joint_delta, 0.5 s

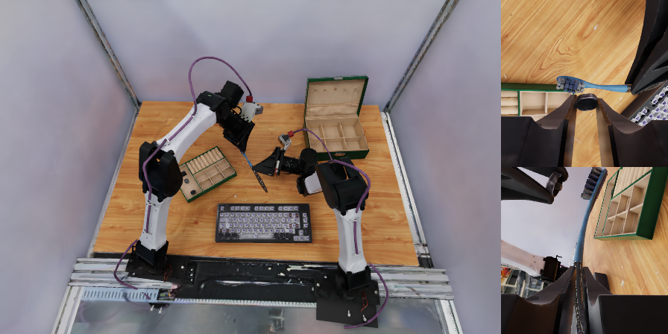R joints 22 131 59 77 -60 75, 358 20 98, 13 99 4, 33 0 -95, 9. L joints -24 123 120 -65 20 11, 410 73 145, 17 -45 -88, -63 -73 25, 19. Camera -146 -47 954, 50 9 -86, 13 -99 -3

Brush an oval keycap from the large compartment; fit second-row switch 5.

R500500500499500500491 L499510479514507559481
